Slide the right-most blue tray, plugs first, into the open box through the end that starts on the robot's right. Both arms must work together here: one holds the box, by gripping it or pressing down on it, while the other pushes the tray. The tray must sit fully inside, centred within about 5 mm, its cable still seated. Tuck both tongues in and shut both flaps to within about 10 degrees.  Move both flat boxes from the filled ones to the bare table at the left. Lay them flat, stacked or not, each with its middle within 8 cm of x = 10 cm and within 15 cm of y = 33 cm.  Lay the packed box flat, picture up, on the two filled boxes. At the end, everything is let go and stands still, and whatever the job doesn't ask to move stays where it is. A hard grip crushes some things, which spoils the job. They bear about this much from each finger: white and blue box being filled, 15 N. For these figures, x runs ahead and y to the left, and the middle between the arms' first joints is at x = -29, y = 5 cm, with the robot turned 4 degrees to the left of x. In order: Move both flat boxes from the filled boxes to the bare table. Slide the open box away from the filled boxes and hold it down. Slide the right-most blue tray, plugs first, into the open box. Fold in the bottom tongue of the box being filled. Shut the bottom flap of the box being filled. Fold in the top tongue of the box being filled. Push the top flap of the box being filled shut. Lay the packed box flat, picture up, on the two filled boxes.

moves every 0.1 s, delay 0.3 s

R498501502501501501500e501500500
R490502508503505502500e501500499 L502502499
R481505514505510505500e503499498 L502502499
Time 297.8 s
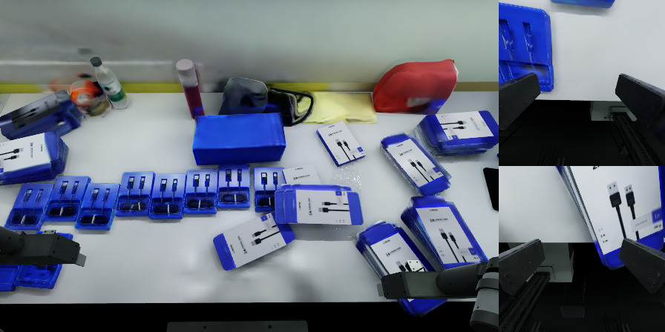C563 R584682256498600499600502499086e614654220 L379682274499600497600501502086e362652232

R473507519506513508500e505499496
R467508522507516510500e506499495
R463507523507518511500e506499495
R461506522507518513500e507498494
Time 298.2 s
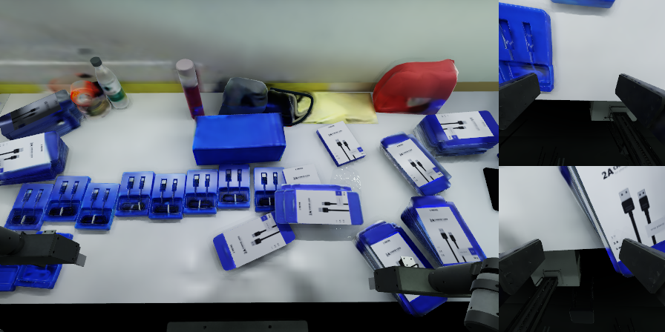C563 R577684261490599506599511487086e615654219 L379682274499600497600501502086e362652232

R460505521506517514500e507498493
R462504518504516514500e506498494
R465502515503514514500e506499495
R470501511502511513500e505499495
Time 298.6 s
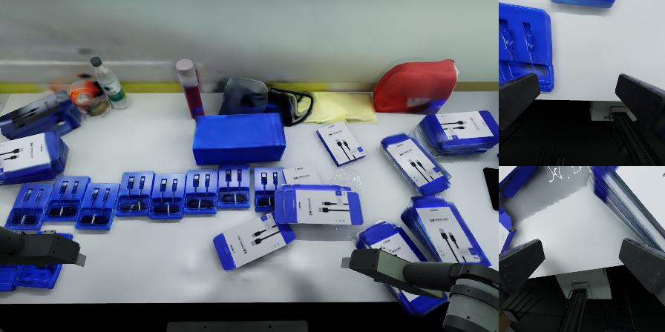C563 R563687269477596518589528465086e618653217 L379682274499600497600501502086e362652232

R477500507501508510500e503499496
R486499504501505505500e501499499
R494498502e500499501
R498498501
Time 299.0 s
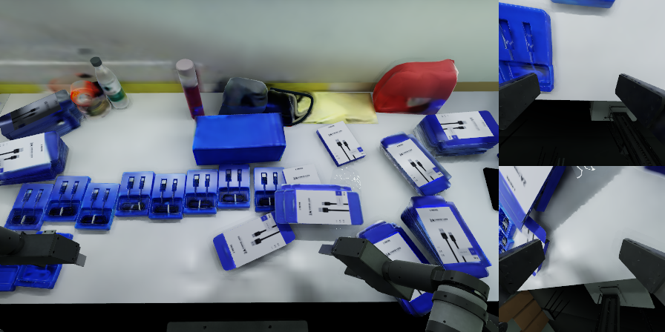C563 R548688275462588527572547449086e620652214 L379682274499600497600501502086e362652232

hold
hold
hold
hold
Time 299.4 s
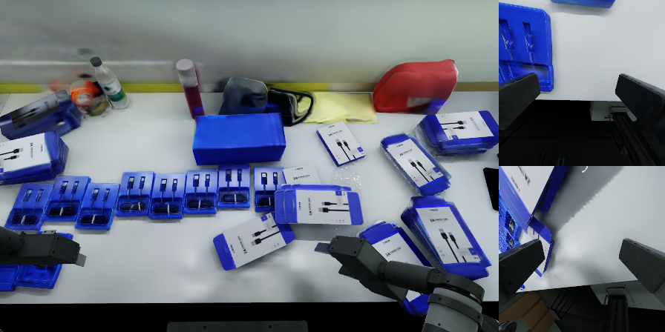C563 R547688276462588529571548448086e621653213 L379682274499600497600501502086e362652232

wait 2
R499500501500500501500e500501498
R496501506501502504500e500503494
R494501512504506507500e500506489
R493502517506508509500e500510483
R494502522507510511500e499511479
R497501525508511512500e499512475
R501500525509512512500e499512472
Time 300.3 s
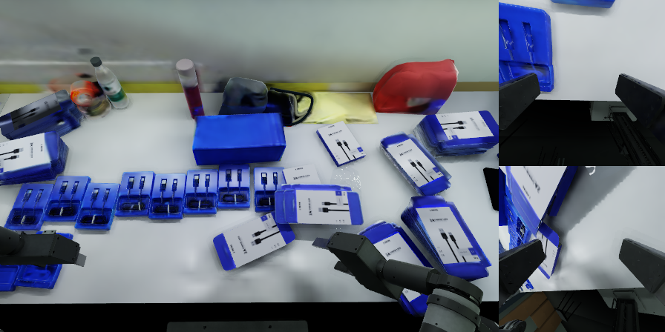C563 R545688279457584535564555447086e621654210 L379682274499600497600501502086e362652232

R505499524511512512500e499511468
R509499521512511511500e499510465
R513498517512511510500e499508464
R515497512512509508500e498506464
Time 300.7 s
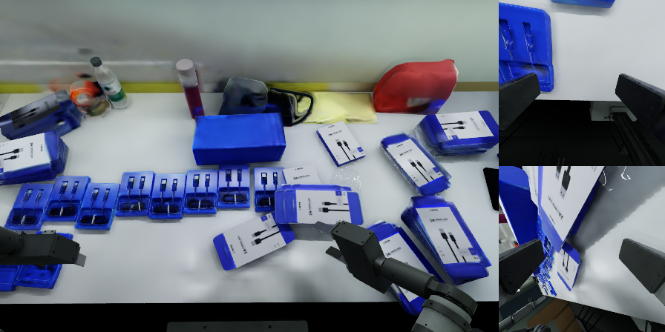C563 R545688290451569553544572446086e621659199 L379682274499600497600501502086e362652232

R516497507512507507500e499503465
R515496502511506506500e499501466
R513496497510505504500e499500469
R510497494509503503500e499498473
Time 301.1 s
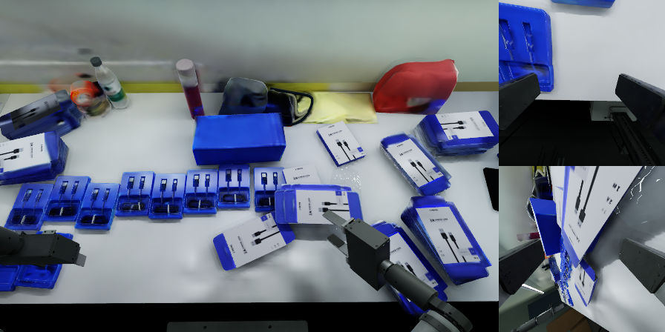C563 R551686297452548573524587458086e620662183 L379682274499600497600501502086e362652232

R508498493508501502500e500497478
R506498494505501502500e499498484
R503499496e499499491
R501500498e500499496
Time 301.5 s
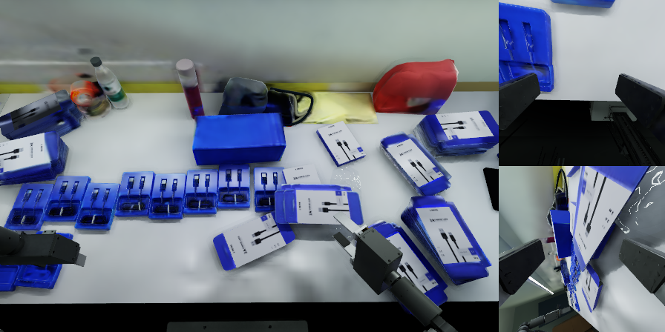C563 R555684296453535581518594469086e620662173 L379682274499600497600501502086e362652232

hold
hold
hold
hold
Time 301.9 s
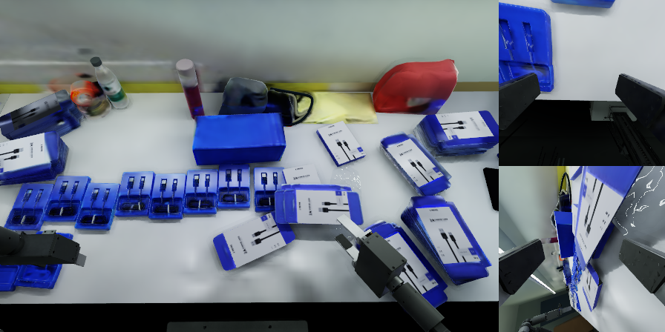C563 R556684295454534582516594470086e619661170 L379682274499600497600501502086e362652232

R498501505502500500500
R495501511504501501500
R493501512504502502500
R492500512504502502500
R493501511503501502500
R494501511503501502500
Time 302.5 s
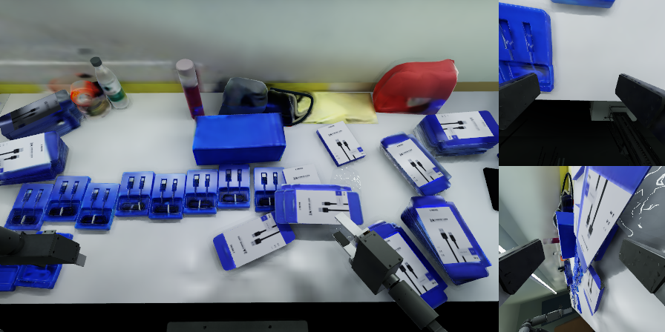C563 R554684298454530584514596474086e616664170 L379682274499600497600501502086e362652232

R494501512503501502500
R493500513503502502500
R493500513504502502500
R493500511503501502500
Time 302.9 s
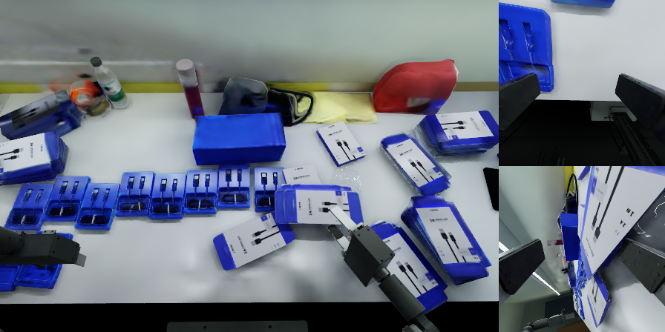C563 R551685302455525586511597478086e610667172 L379682274499600497600501502086e362652232

R496500506502501501460
R499500502501500500460
R500501500501500500460
R501502500501500500460
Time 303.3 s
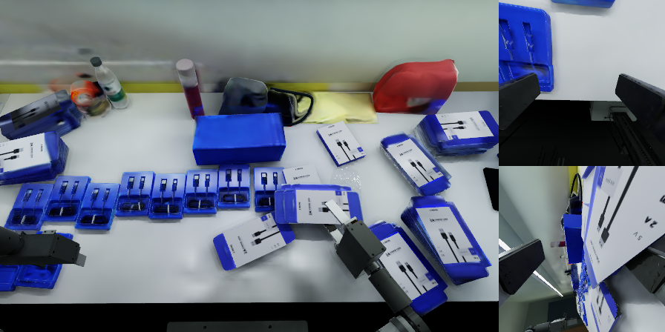C563 R549684307456519588508598483064e604670174 L379682274499600497600501502086e362652232

R500501500500500500471
R500501500500500500487
hold
R500501500
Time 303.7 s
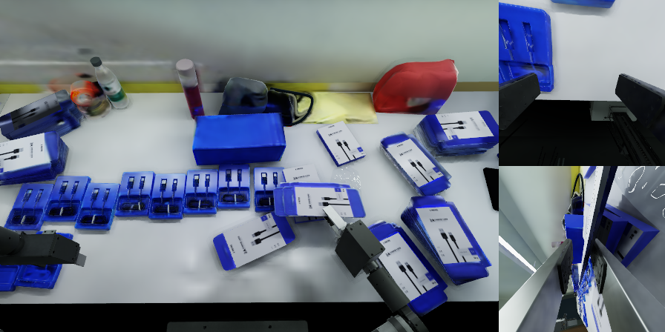C563 R548685307456518588508598483008e603670174 L379682274499600497600501502086e362652232

hold
hold
hold
hold
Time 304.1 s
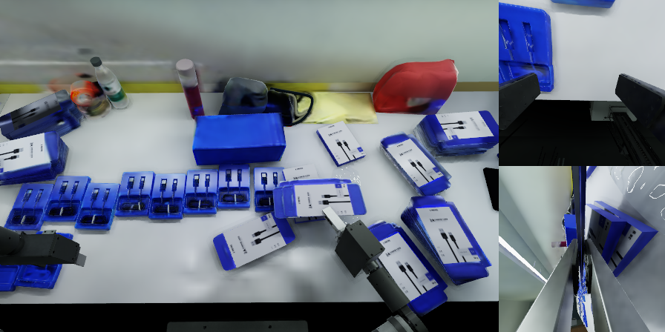C563 R549685307456519588508598483004e603670174 L379682274499600497600501502086e362652232

R495480498
R490460495500499500500
R478457495500496500500
R469465496499494499500
R464465496498493499500
R464466496498494499500
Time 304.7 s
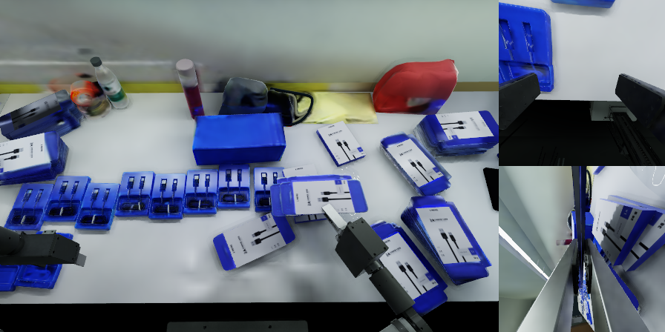C563 R545675306455518587508598484004e603670176 L379682274499600497600501502086e362652232

R464466496499494499500
R463465496499493499500
R479479498499496499500
R495493500
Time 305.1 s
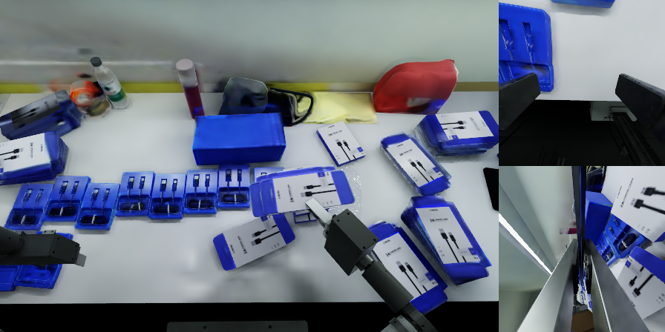C563 R528659304446522582512598482004e603670188 L379682274499600497600501502086e362652232

hold
hold
hold
R500500501e500500499
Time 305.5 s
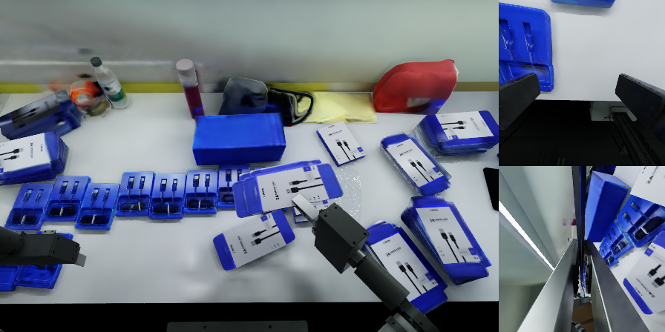C563 R522653303443522579513597482004e601670195 L379682274499600497600501502086e362652232

R501497503501501502500e499500500
R501494506502502503500e498501500
R501490509503504504500e496501502
R501487511503504505500e495501503
R500483512504504506500e494501504
R499480513505504507500e493501504
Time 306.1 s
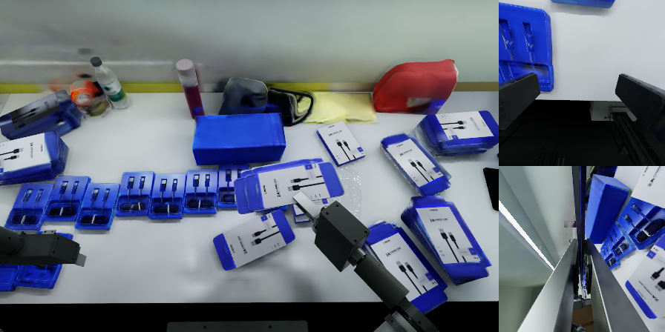C563 R523652305445520581510598483004e601670195 L379682274499600497600501502086e362652232

R498478512507504507500e492501504
R494475510508503508500e491501504
R490474508508502508500e490501505
R486473505508500509500e489501506
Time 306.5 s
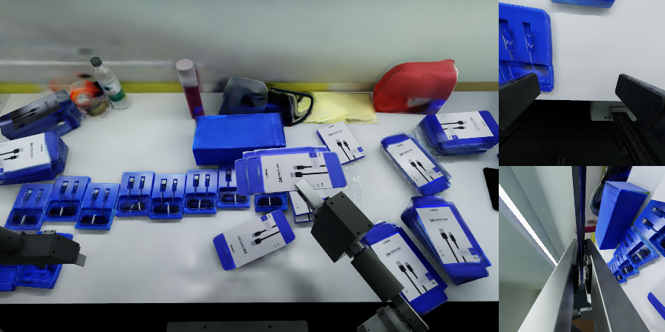C563 R523643311450508586498599490004e597671197 L379682274499600497600501502086e362652232

R481473501509498508500e489501506
R476475496509496507500e488501506
R470477492508493506500e488501506
R464481488508491505500e487500507
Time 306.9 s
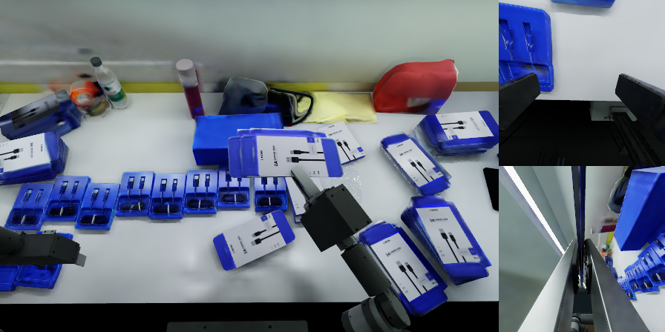C563 R519633313450493586486599500004e594671199 L379682274499600497600501502086e362652232

R459485484507489504500e487500507
R454492480506488502500e486500507
R451499477503486501500e486499507
R448507474502485497500e487499507
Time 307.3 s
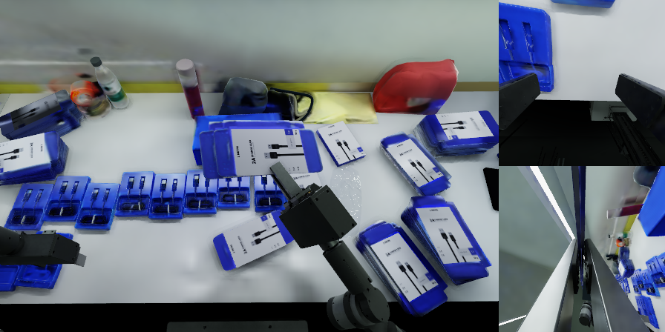C563 R505625310442478579476597509004e589671202 L379682274499600497600501502086e362652232

R447514472499484497500e486499507
R447523470497484496500e485499505
R449530470495484494500e481500503
R453537471494485491500e477501500
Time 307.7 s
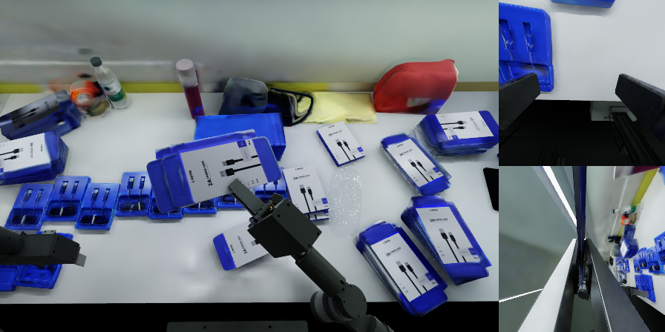C563 R481627298425477562475597507004e584670206 L379682274499600497600501502086e362652232

R451548467490484489500e472502497
R447561461488482486500e468503494
R447568456486482485500e466503493
R449570451485481484500e470501496
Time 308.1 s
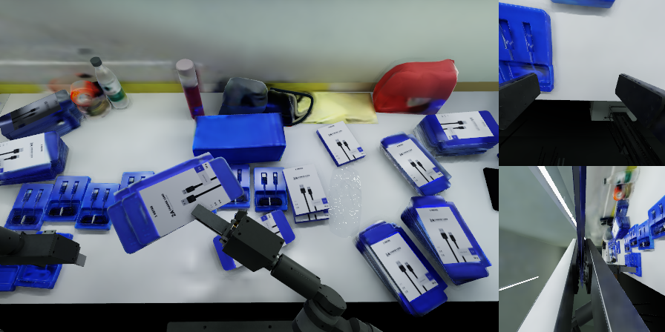C563 R467636290415485551482598500004e582669209 L379682274499600497600501502086e362652232

R463562459485486485500e478499502
R481551477489493487500e487498505
R490546486492496488500e490498505
R494542489493498488500e490498504
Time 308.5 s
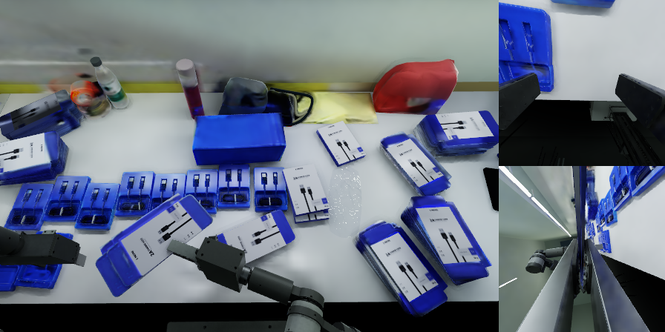C563 R448665274406515531509597478004e573669209 L379682274499600497600501502086e362652232

R497537491494499489500e491498504
R499531493495499491500e492498504
R501524495496500493500e493498504
R501517497497500495500e494499503
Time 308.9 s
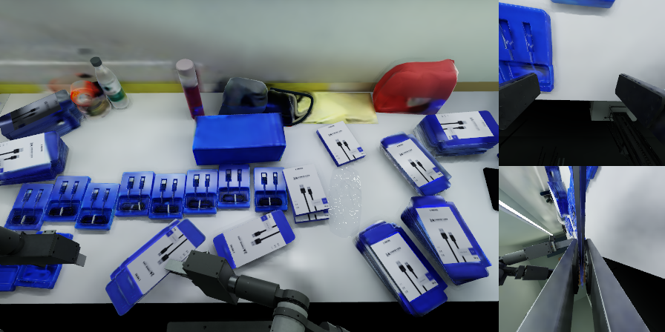C563 R446683270409534526525591468004e569668210 L379682274499600497600501502086e362652232

R500510499498500497500e495499503
R500503500e496499503
hold
hold
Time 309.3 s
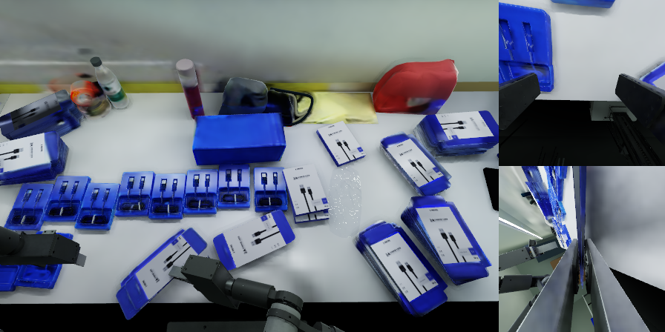C563 R446690268412542524532588464004e568668210 L379682274499600497600501502086e362652232

hold
hold
R498501501502499497540 L504495501501499496460
R496501501503498494540 L508491501502497493460
R495500501503498493540 L510490501502497492476
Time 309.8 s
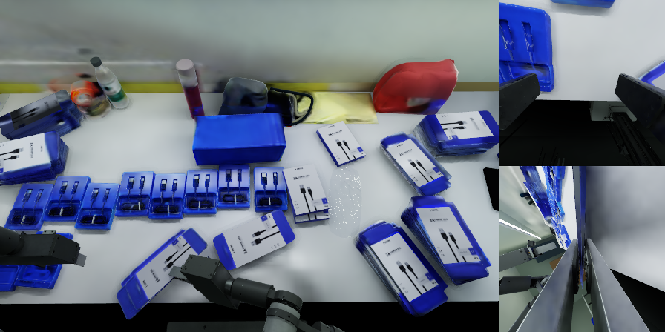C563 R446690268412542524532587464004e567668211 L379682274499600497600501502086e362652232

R497500501502499496540e501493515 L507493501501498495489e489495499
R497500502502499496527e503491518 L507493501501498495495e484493499
R497501503503498494508 L508491501502498493500
R495500503504498493500 L510489501502497491500
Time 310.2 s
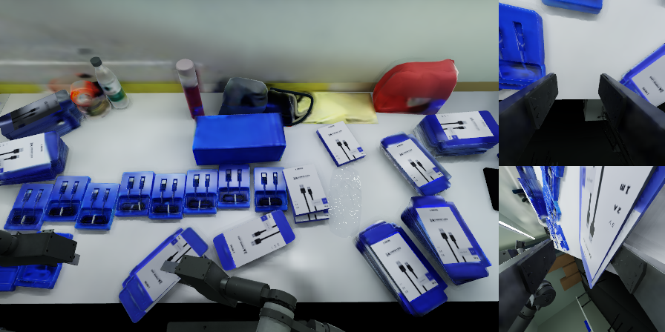C563 R444691268415548523540586467069e565666214 L382680274508600499600492505044e363652232

R497499501502499496500 L506493501501498494500
R497500501502499496500e500490515 L506494501502498495500e486495497
R496501501503498494500e498486519 L509491501502497493500e483495495
R496501503504498493500 L509489501502497492500
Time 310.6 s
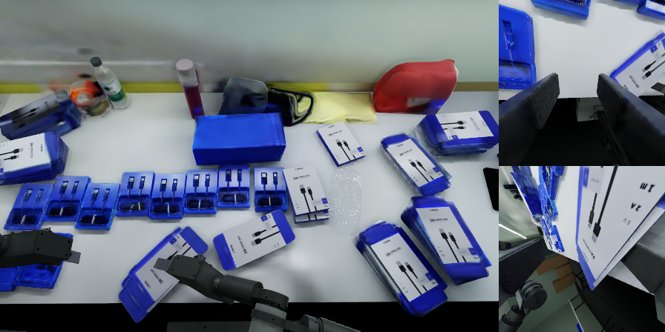C563 R443691269419554523547583472086e564662220 L386676274518598501598482508042e359651231

R497500501502499496500 L506493501501498495500
R497500500501499496500 L506493501501498495500
R497501501502499494500e496484518 L509490501502497492500e490498495
R496500501502498493500e495480521 L510489501502497491500e488498493
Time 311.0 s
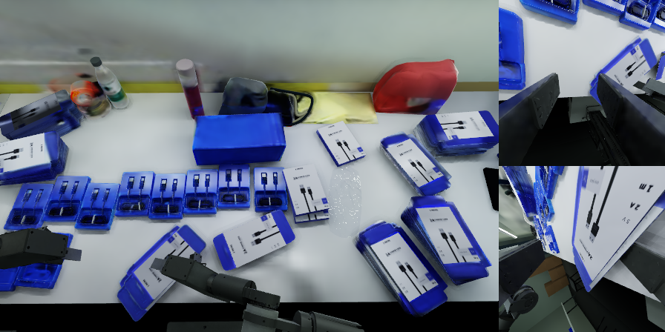C563 R441691270423559523554580476086e562657226 L389672275527596505596473511042e355650230

R499500502502498495500 L504494501501498495500
R501501501500500495500 L506494501501498495500
R502502499498500494500 L509490501502497493500
R501501499498499493500e493480516 L510489501503497492500
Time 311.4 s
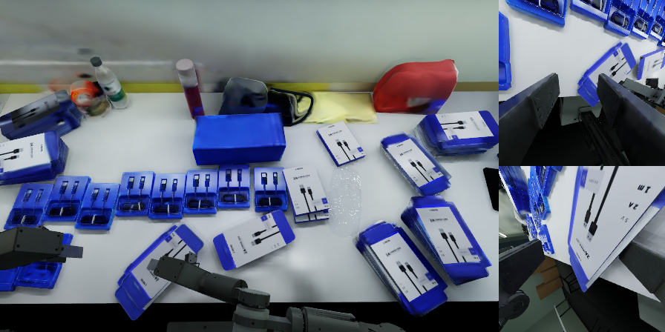C563 R440692270427565524561576478086e560652231 L392669276536593508592463514042e354650229

R501501499499500495500e498482515 L506494501502498495500e520508504
R502500500500500496500 L507493501502497494500e528507507
R502502500499500496500 L509490501502497492500e548505513
R502501499499500496500 L512489501502497491500e559498517
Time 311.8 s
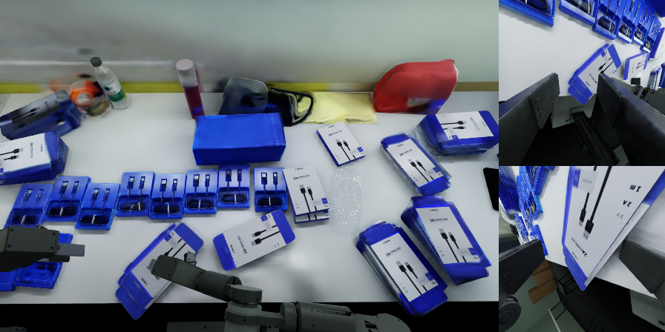C563 R441693270433571522567570477086e557647234 L396666276545589511587454516042e361652230

R501501499 L508493501501497495500
R502501499499499497500e498489507 L508492501501497495500
R504501499498500495500e496486509 L509490501502497493500
R504501500498500495500 L510489501503497491500
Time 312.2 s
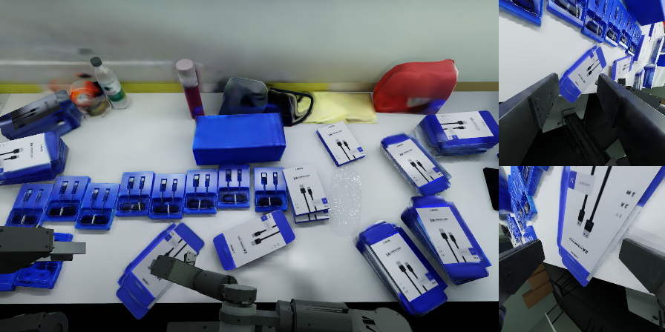C563 R442693270437575521571566475086e555644237 L399662276553584515582445519042e379653235

R502501499 L506493500502498495500
R503500499499500497500 L506493502501498495500
R503500499 L504495501500499496500
L502498500
